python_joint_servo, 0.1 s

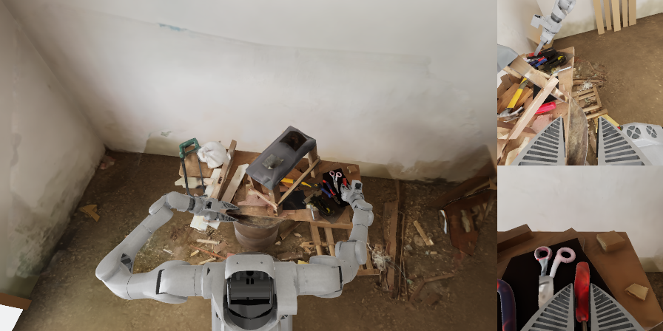R joints -51 -35 -1 -41 25 -16 22, 651 -562 30, 78 -5 -63, -11 -99 -6, 18. L joints 69 67 18 -118 -19 5 -59, 391 70 227, 8 -77 -64, -96 11 -26, 44. Camera -187 -7 1531, 55 1 -83, -1 -100 -1
right.servo_j([-0.889, -0.613, -0.019, -0.720, 0.443, -0.272, 0.380])
right.gripper.move(0.018)
left.servo_j([1.198, 1.172, 0.316, -2.067, -0.339, 0.085, -1.023])
left.gripper.move(0.044)

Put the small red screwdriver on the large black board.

right.servo_j([-0.890, -0.614, -0.021, -0.719, 0.442, -0.270, 0.382])
right.gripper.move(0.007)
left.gripper.move(0.046)
